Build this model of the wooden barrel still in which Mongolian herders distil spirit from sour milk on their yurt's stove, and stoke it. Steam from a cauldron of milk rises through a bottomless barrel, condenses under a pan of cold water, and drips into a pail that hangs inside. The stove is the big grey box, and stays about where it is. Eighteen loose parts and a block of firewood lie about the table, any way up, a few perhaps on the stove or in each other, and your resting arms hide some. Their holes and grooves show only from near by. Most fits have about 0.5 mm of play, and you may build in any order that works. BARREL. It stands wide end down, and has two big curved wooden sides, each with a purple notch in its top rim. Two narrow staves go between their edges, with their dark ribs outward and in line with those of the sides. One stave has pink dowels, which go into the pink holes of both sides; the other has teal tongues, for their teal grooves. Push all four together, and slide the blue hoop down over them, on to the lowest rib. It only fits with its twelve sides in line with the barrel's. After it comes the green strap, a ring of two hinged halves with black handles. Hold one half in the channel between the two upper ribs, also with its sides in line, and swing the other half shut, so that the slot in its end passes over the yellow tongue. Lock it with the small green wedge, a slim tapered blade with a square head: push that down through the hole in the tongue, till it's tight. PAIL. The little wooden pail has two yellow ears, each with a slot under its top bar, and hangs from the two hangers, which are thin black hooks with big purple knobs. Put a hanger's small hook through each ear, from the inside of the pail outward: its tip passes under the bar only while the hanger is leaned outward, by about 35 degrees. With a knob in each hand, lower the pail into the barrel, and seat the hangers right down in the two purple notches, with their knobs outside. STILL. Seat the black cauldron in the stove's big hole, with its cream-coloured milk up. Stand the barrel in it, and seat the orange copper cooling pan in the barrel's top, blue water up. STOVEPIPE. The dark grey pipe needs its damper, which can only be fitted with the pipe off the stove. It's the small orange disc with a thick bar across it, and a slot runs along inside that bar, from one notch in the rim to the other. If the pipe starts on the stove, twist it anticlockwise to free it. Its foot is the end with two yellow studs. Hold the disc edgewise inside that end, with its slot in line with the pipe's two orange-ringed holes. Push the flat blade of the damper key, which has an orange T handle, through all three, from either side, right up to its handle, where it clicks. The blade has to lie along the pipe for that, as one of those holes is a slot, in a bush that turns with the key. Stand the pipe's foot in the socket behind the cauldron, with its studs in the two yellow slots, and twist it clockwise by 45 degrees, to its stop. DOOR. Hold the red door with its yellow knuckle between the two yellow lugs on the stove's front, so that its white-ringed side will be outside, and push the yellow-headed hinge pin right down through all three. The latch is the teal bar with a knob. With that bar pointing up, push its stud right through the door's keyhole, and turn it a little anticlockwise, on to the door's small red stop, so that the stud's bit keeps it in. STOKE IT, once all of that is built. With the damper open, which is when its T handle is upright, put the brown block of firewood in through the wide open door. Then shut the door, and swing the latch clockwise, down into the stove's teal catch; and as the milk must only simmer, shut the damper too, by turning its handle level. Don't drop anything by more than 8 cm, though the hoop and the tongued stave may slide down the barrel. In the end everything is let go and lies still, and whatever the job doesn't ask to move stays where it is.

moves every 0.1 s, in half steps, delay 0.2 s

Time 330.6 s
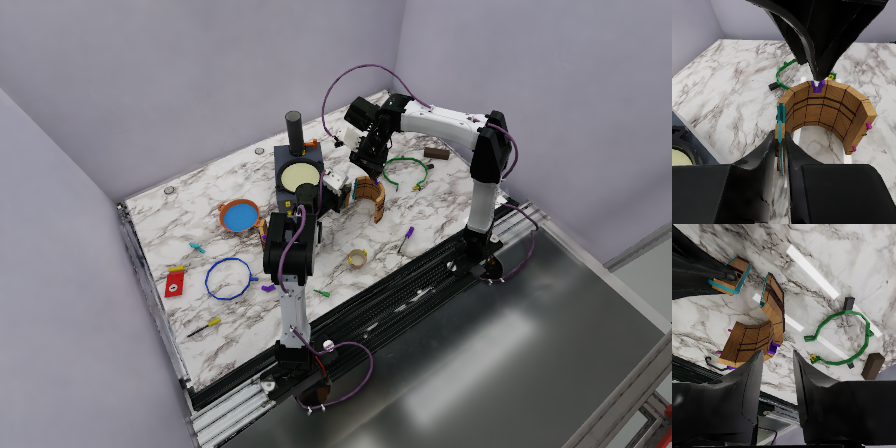C557 R525702422476596513524493597035 L509709415568503574573507432010

L504496508502506497491
L502496504
L502496501
hold
L500504500
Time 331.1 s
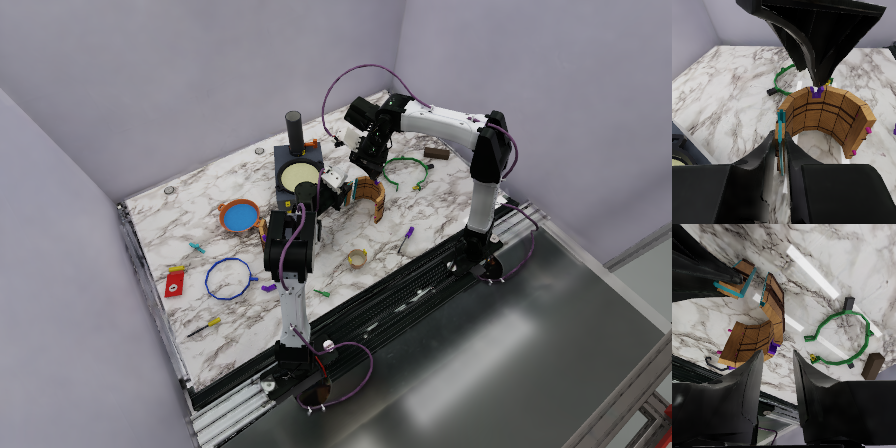C557 R525702422476596513524493597035 L510708416570500571571507430010

L500504500
L500504500
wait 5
R497512500
R496522502
R493534502
R492544504
R493544502
R496544502
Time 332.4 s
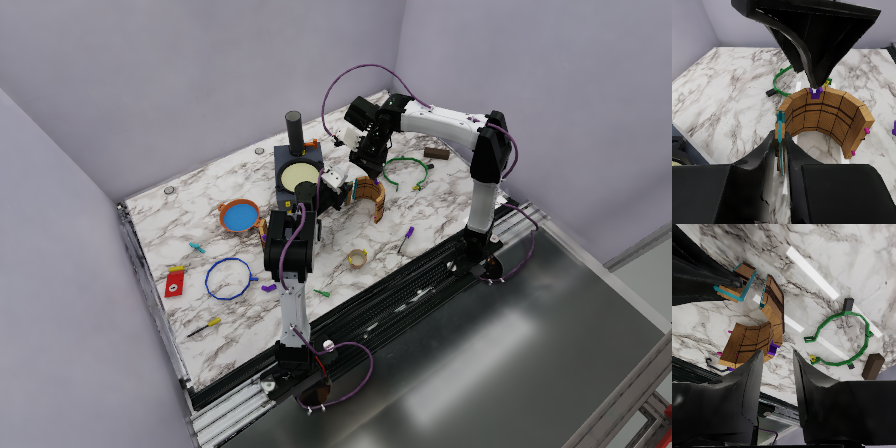C557 R525702422476596513525493597035 L510708416571500571571507430010

R495542504
R496546502
R496548502
R496550502
R496554502496502495500
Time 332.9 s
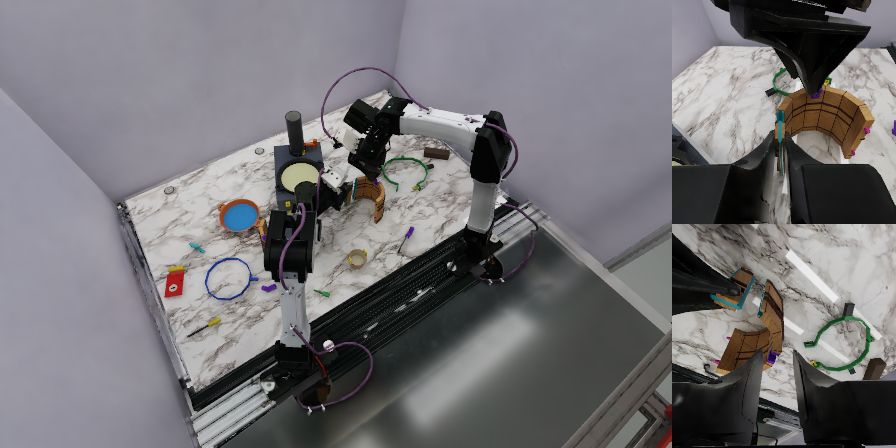C557 R524704423474596514525492597035 L510708416571500571571507430010

R498556503496500495500
R499556502496500495500
R499550502496500495500
R498542499496500495500
R498540499496500495500
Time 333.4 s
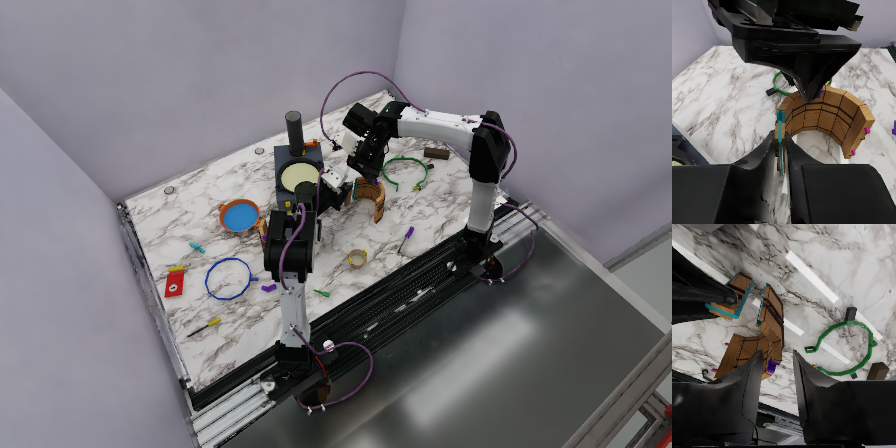C557 R523707423474596514525492596035 L510708416570500571571507430010

R501538498495500494500
R502538497495500494500
R502538497495500494500
R504532495496500495500
R502520497
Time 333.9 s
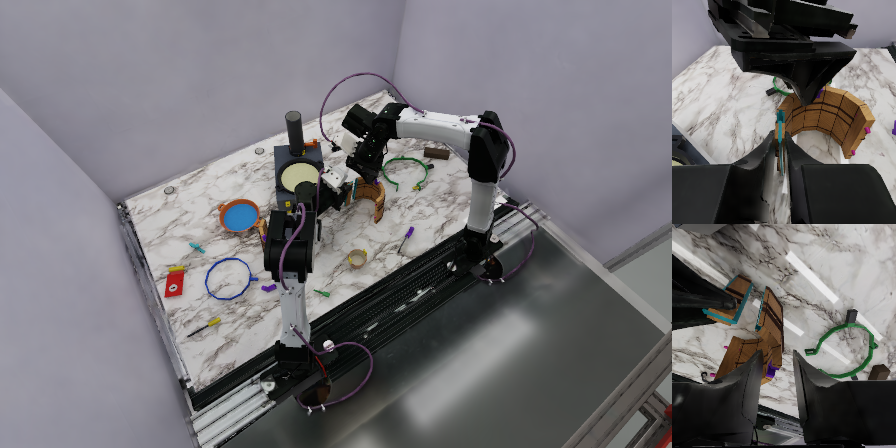C557 R522709424475596514525493596035 L510708416570500571571507430010

R500506500
hold
hold
hold
R501498498498500499466
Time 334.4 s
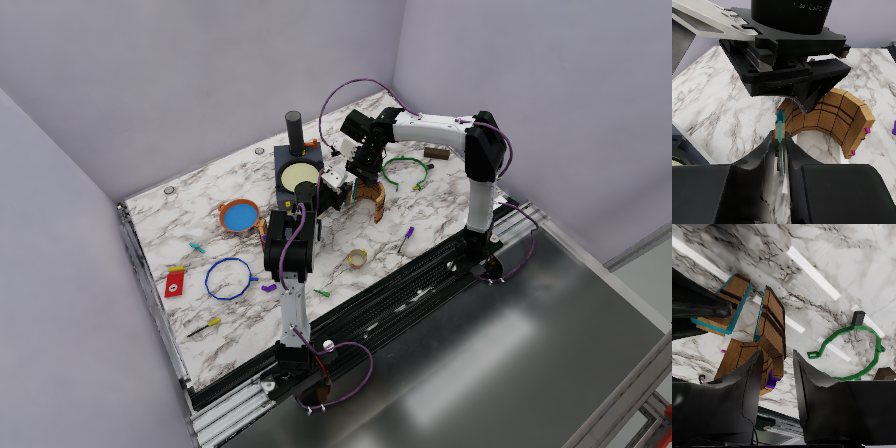C557 R523713423476596513525493597035 L510708416570500571571507430010

R501498498498500499466
R501498498498500499478
R501498498500498500489
R501498498500498500489
R501498498500500500489
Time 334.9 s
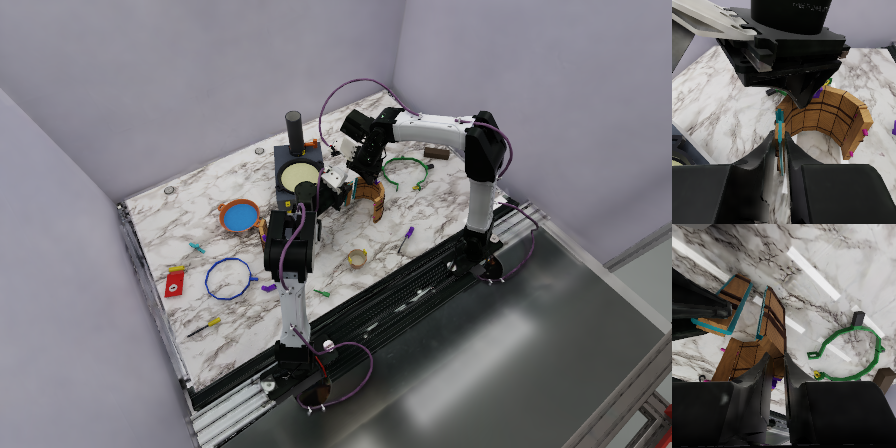C557 R523713423476596513525493596012 L510708416570500571571507430010

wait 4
L504502505
L507504508500502500491
L509506512
L511508516500504500491
L513510520
L516508522
L515506516
L514502511
L511502508
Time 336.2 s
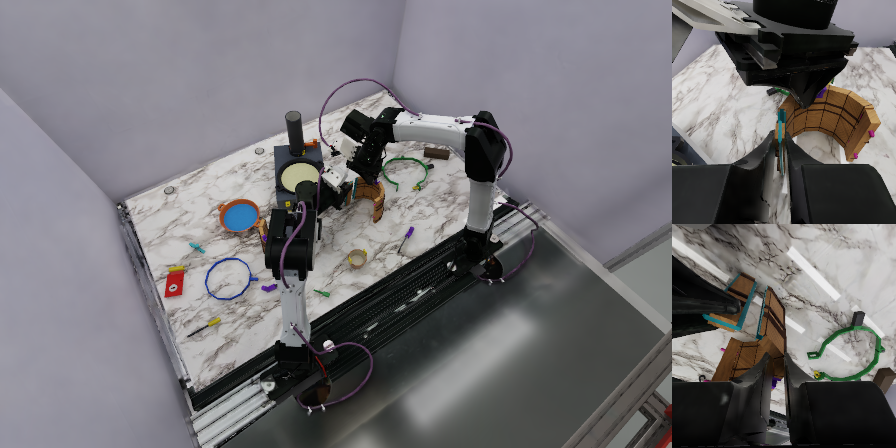C557 R523713423476596513525493596012 L510709418571500571571506430010

L508502509
L508502509
L508502509
L507502508
L505502504
hold
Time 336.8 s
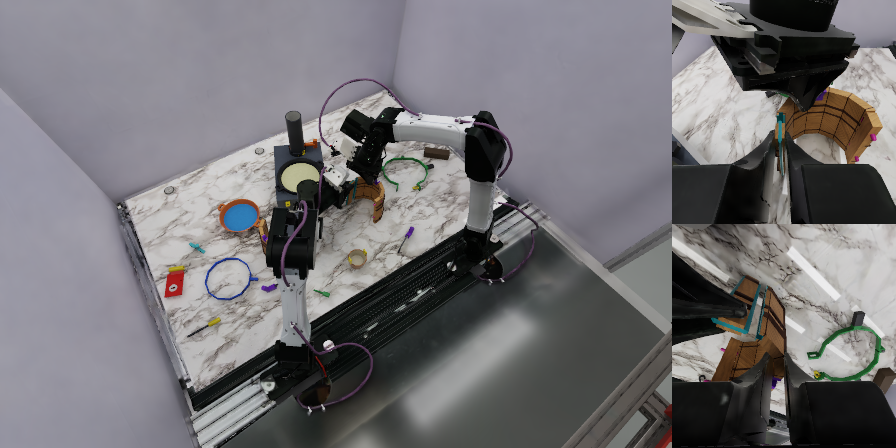C557 R523713423476596513525493596012 L511709419571500570570507429010

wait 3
L502500501
L503500502
L504500505
L504500505
L502502504
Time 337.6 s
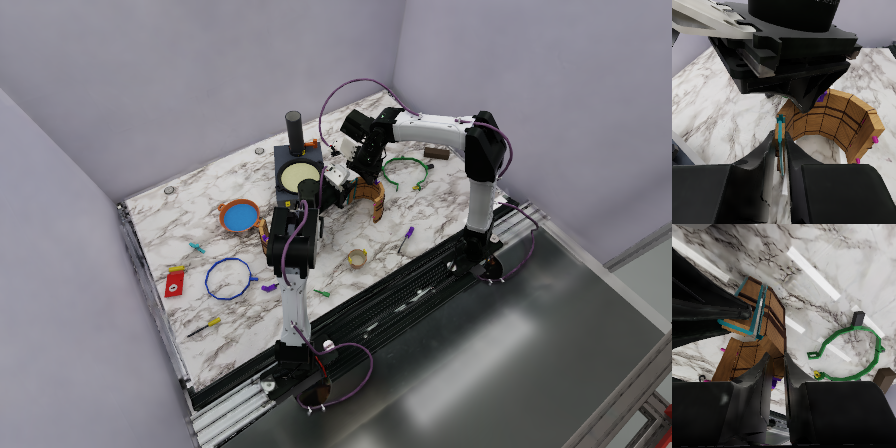C557 R523713423476596513525493596012 L512709419571500570570507429010

L503502502
L503502502
L502500504
L502500504
L501500506
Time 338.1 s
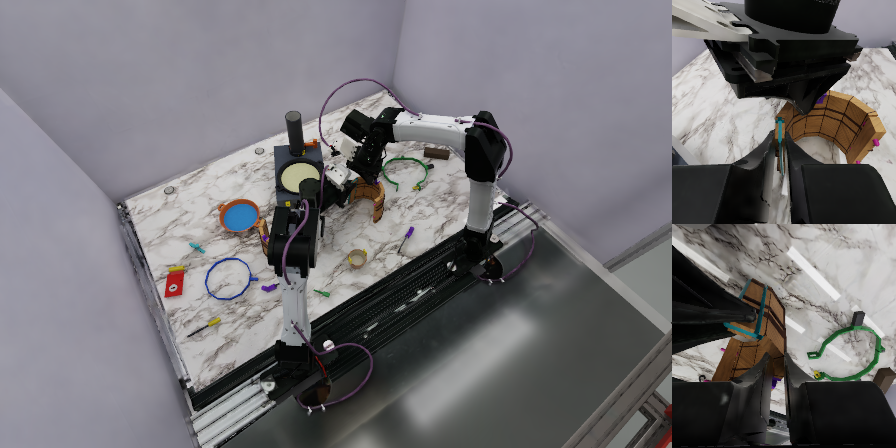C557 R523713423476596513525493596012 L513710420572500569569507428010

L502500504
L501500506
L499500504
hold
hold
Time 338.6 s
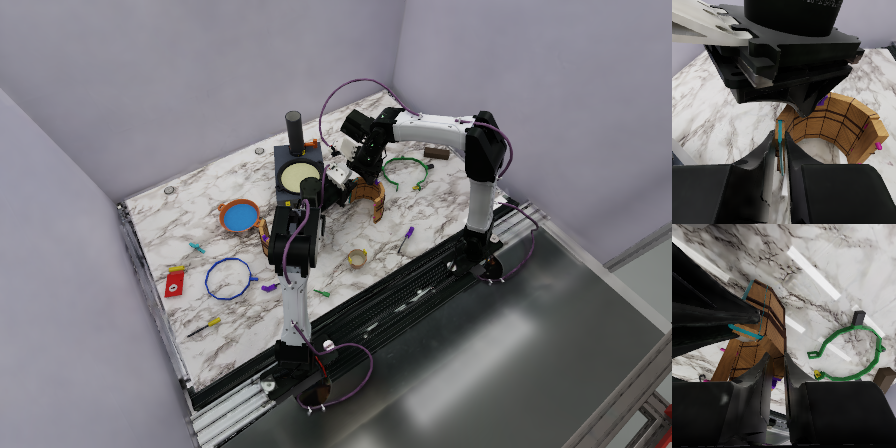C557 R523713423476596513525493596012 L513709420572500569569507428010

hold
hold
L500500503500500500515
L499500502500500500515
L499500502500500500514
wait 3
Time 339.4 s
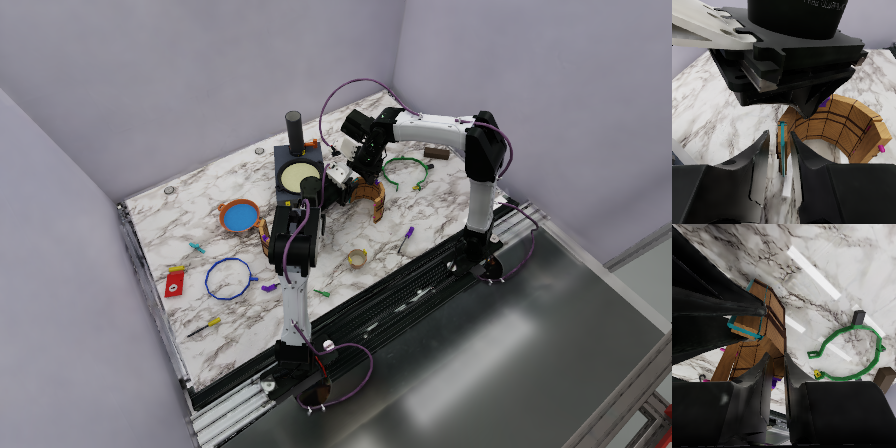C557 R523713423476596513526493596012 L513709421572500570569507428023

L500504497
L493502492
L488502486
L483504482
L481504476
L474502468
L471494466
L472482467506502499500
L477470471510502500500
L481462471513502500500
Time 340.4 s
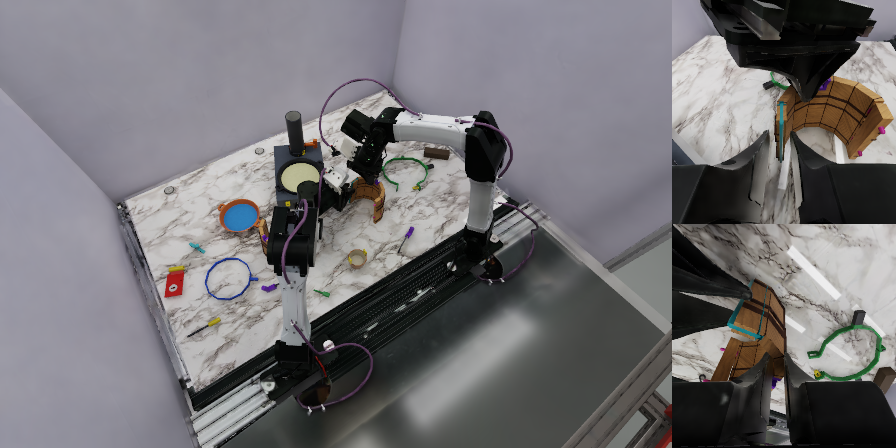C557 R523713423476596513526493596012 L510714418571504570570503429024

L482462474513502500500
L482464474511502498500
L482466474510504500500
L485468476510504500500
L490468480510504500500
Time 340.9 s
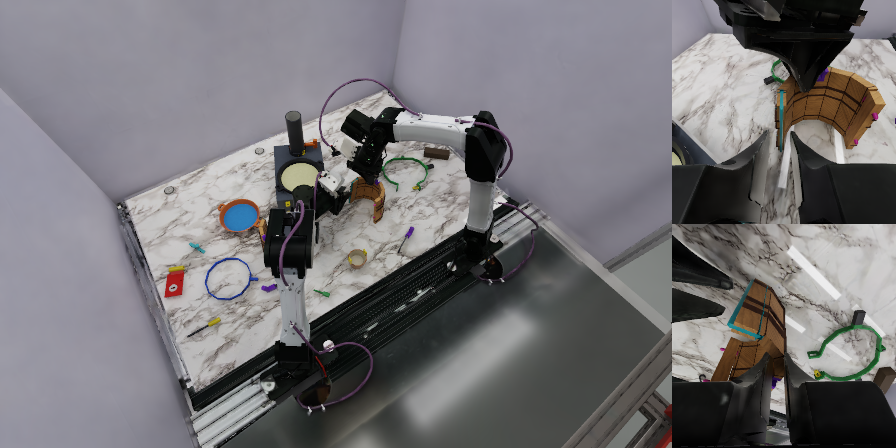C557 R523713423476596513526493596012 L508714416571503570570504429024

L495468484510504500500
L496470485510502500500
L495470486508502499500
L496472489508502499500
L496480495506502499500
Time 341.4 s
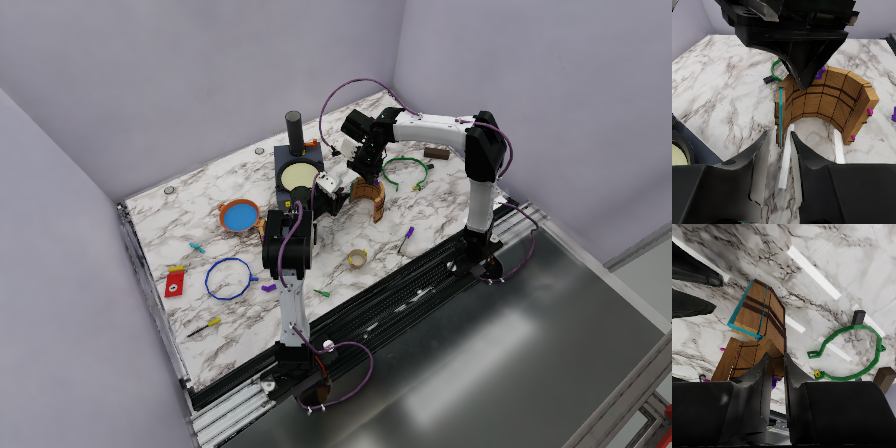C557 R523713423476596513526493596012 L507713414572502570570504428024

L498494496
L500504497
L501508498
L500506500
L499504502
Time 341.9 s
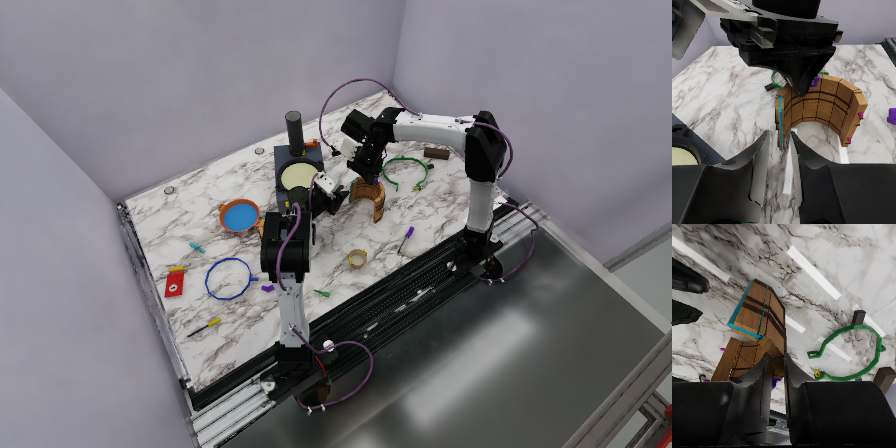C557 R523713423476596513526493596012 L506709413572499569569508428024

L499504502
L499504502
L499504502
L499504502
L499504502
L499504502
R500500500500498500523 L500504500
R500500500500498500523
R500500500500498500521
hold
R500504500
R500504500
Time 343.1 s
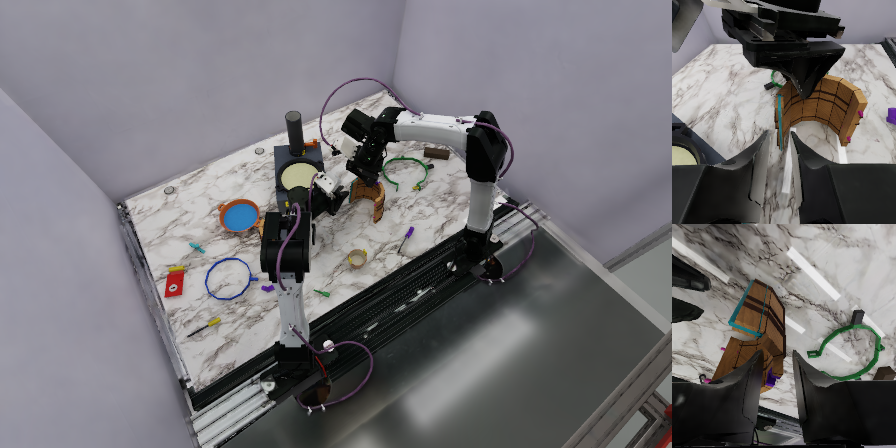C557 R523712423476596513526493596034 L506709413572500569569507428024

R500504500
R501496498
R502490497
R505482496
R505474496
R509446494
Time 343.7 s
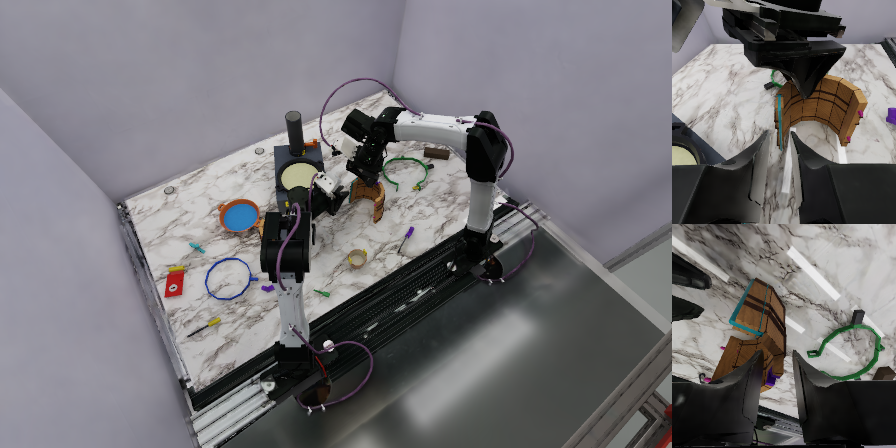C557 R523712423476596513525493597034 L506709413572500569569507428024

R512418494
R508422496
R507442498
R507474498
R504492498
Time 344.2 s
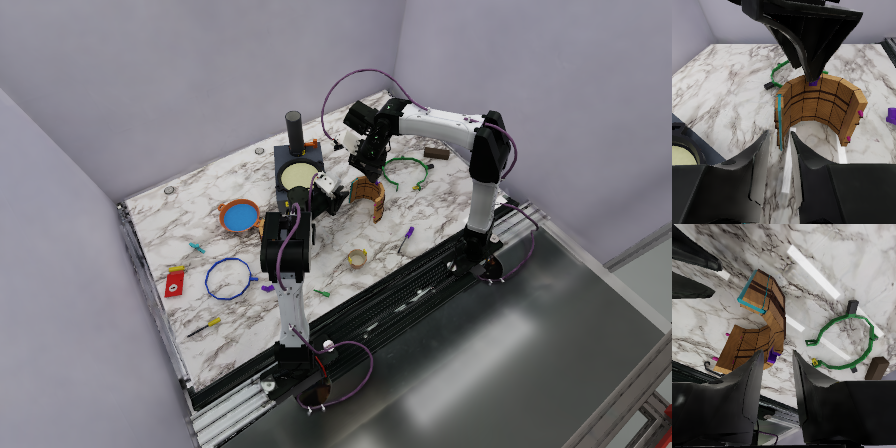C557 R525704422476596513525493597034 L506709413572500569569507428024

R499492502
R496492502
R496492502
R495496504
hold
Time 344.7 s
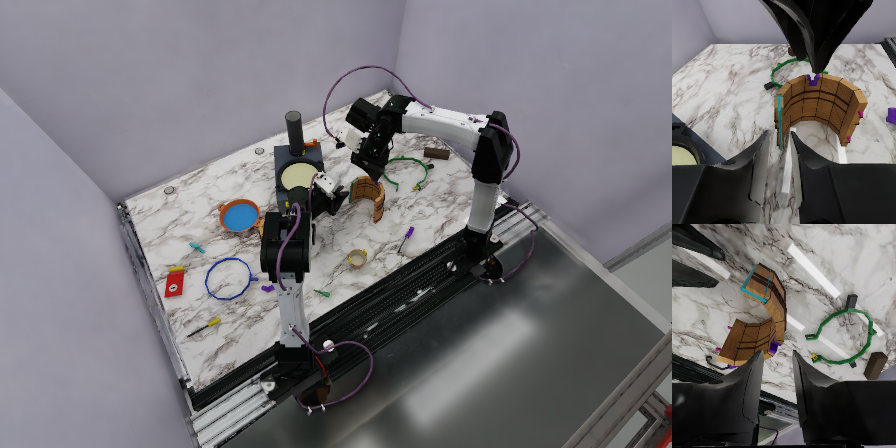C557 R526702422476596513525493597034 L506709413572500569569507428024

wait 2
R500504500
R500504500
R500504500
R498504499
R500504500
hold
R500504500
L480478483493492512500
L462454464487486525500
L444430448483482537500
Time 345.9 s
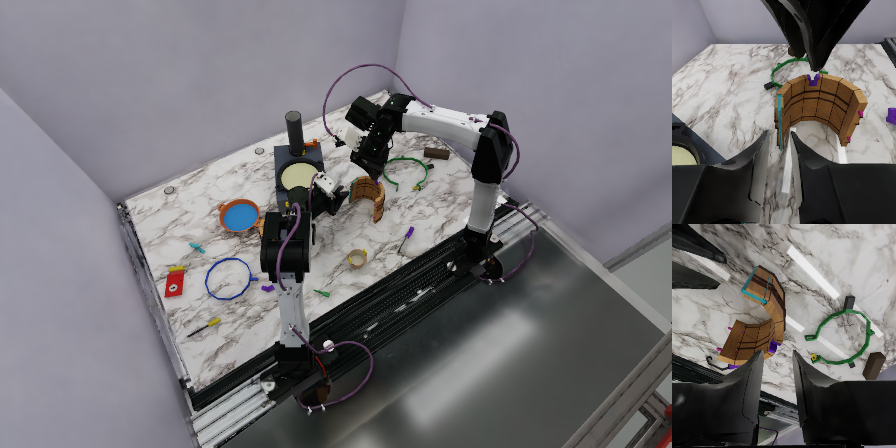C557 R526701422476596513525493597034 L506710413572500569569506428024

L430414443482482544500
L425442440471484549500
L425474440460488550500
L426490438455494551522
L428492429453500550522
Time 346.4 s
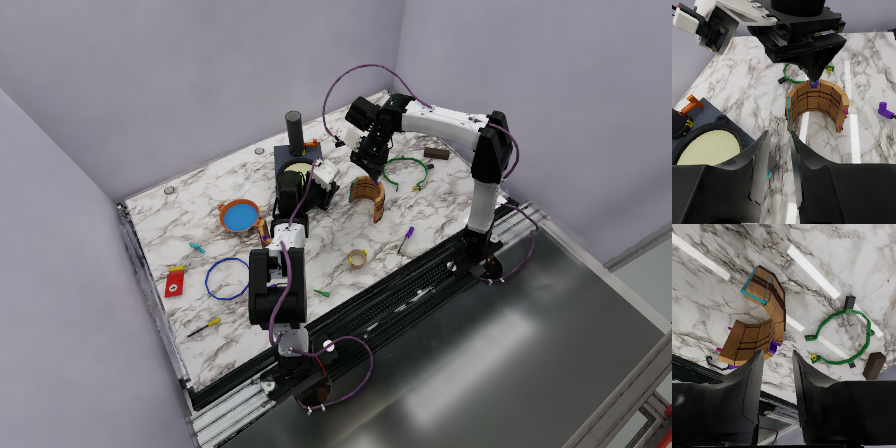C557 R526701422476596513525493597034 L497691404564517575573516434024

L428500422453506550515
L432504414453510547500
L435516410453514547500
L435520407452518544500
L436534408453524540500
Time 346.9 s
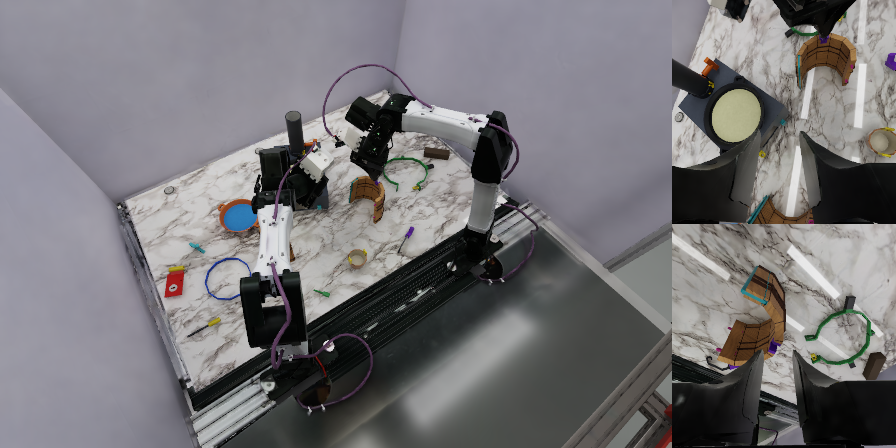C557 R526701422476596513525493597034 L484684396554549569569522431045

L435546410451526536500
L436562408449530532500
L441564409450534527500
L460546430463528520500
L463542435468530513500
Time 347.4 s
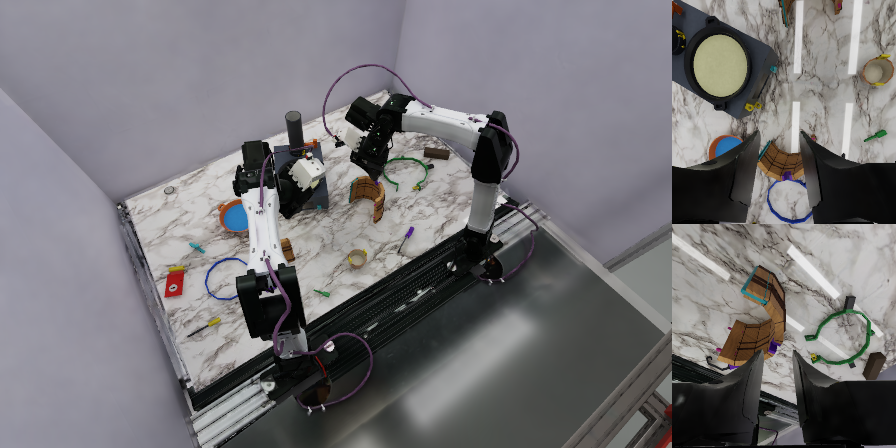C557 R526701422476596513525493597034 L471688383546574549557518420045

L468534442472530507500
L465532447472530504500
L475524459479524502500
L484520461481522498500
L489514464485522496500
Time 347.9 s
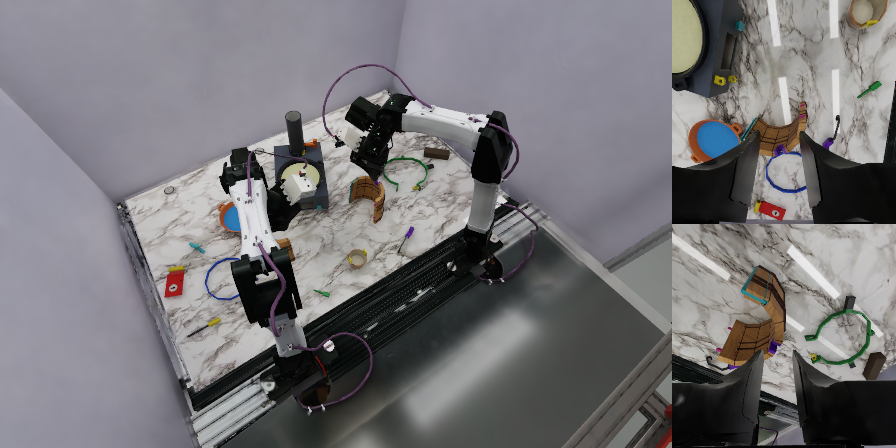C557 R526701422476596513525493597034 L463696374544585529545507411045

L485512466485520496500
L487512470485516496500
L490510473486516495500
L493506472486514495500
L492506474488514493500
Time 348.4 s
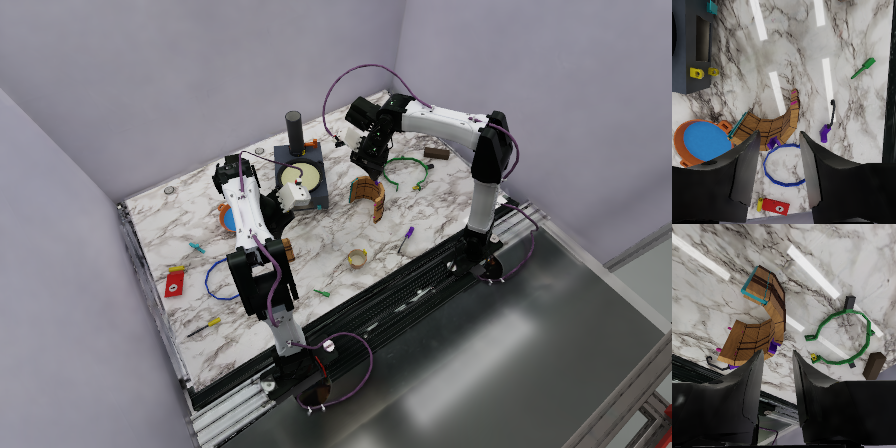C557 R526701422476596513525493597034 L459700370546587519537501407045

L492508474488512493500
L495506476489510494500
L500502480491508496500
L502498484492506494500
L504498485492506494500
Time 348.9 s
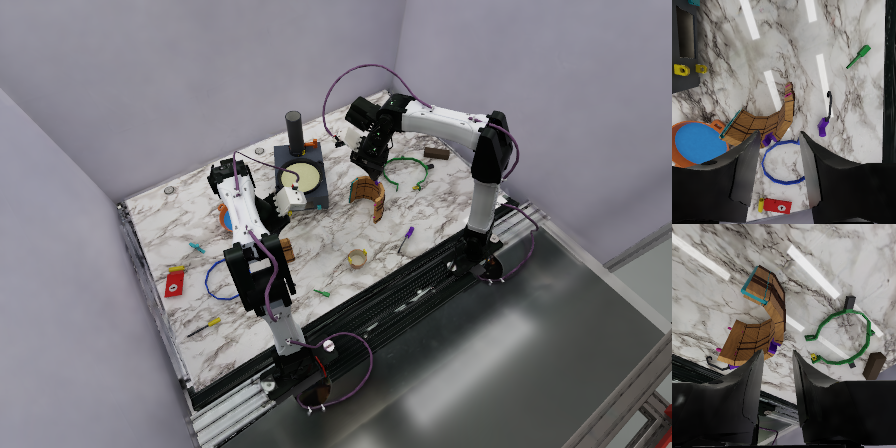C557 R526701422476596513525493597034 L457701368547587513532497405045

L505498486492504494500
L505496486492504494500
L506498489494502495500
L504498491495502496500
L505498494
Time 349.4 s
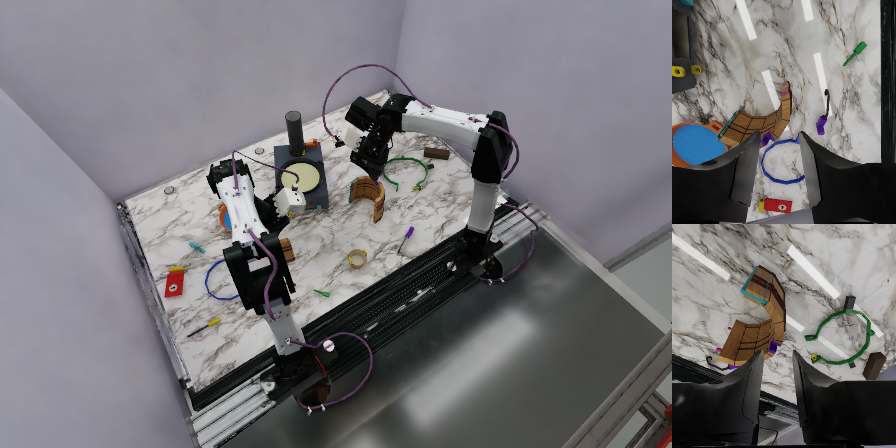C557 R526701422476596513525493597034 L457701367548587511530495405045

L502498497
hold
hold
hold
hold
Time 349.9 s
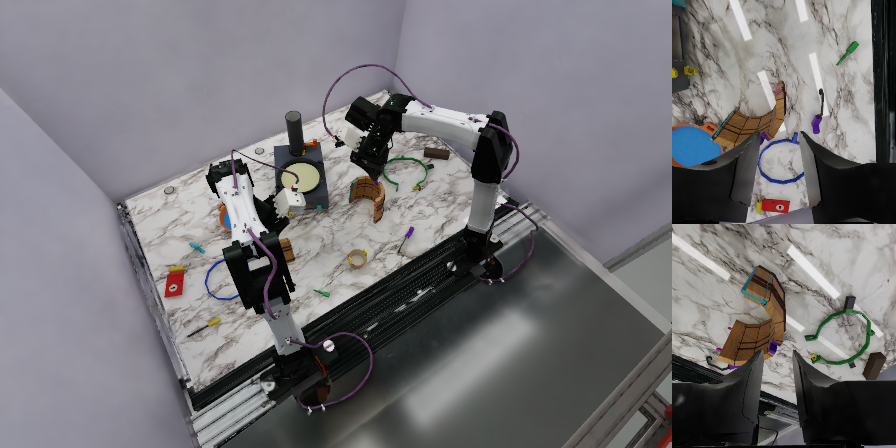C557 R526701422476596513525493597034 L457701365549587508529493405045

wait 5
L506508505
L511516506
L517524508
L522530504
L526536499
L527534500
L524528501
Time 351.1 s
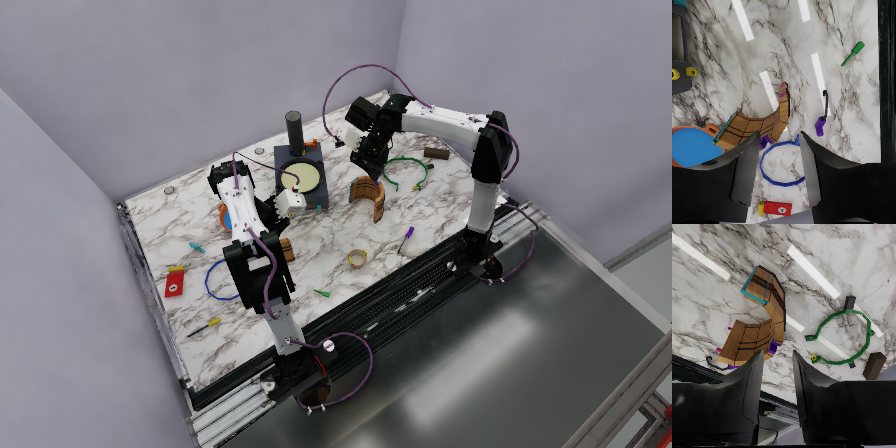C557 R526702422476596513525493597034 L458703366549587509529494404045

L519520502
L517516500
L518514499
L520514497
L521514495
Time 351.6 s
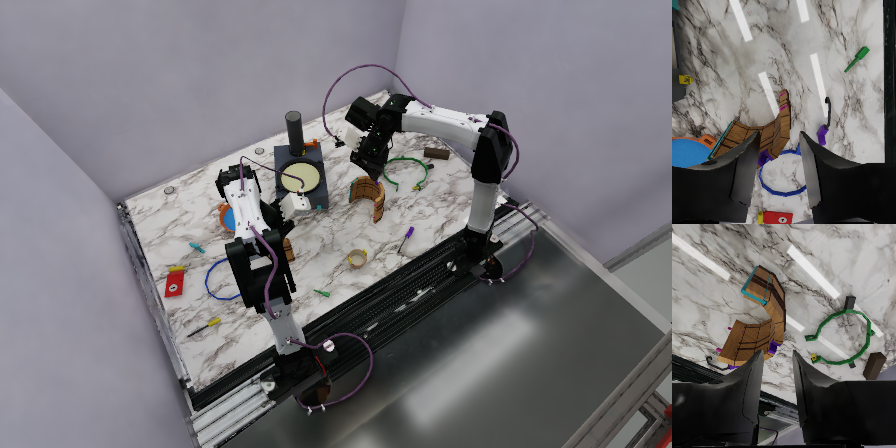C557 R526702422476596513525493597034 L460708367549587509529493405045

L518514496
L518514496
L518512496
L518512496
L516510495
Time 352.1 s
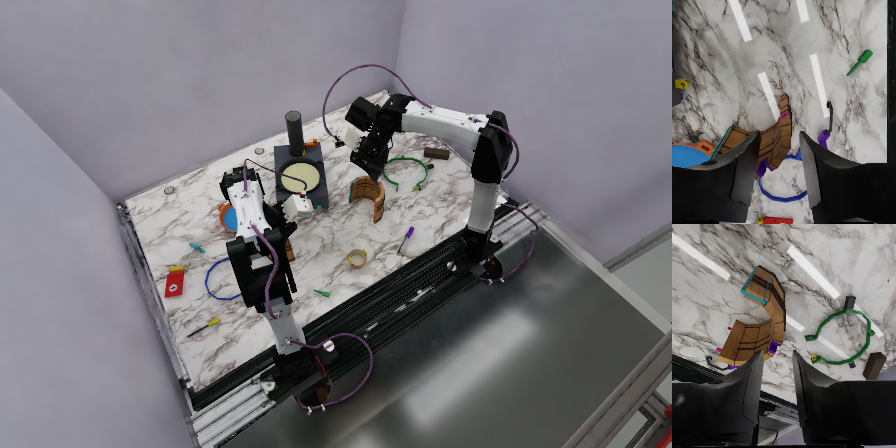C557 R526702422476596513525493597034 L461710368549587509529493405045

L515506494
L513502492
L513502492
L513500492
L513500492
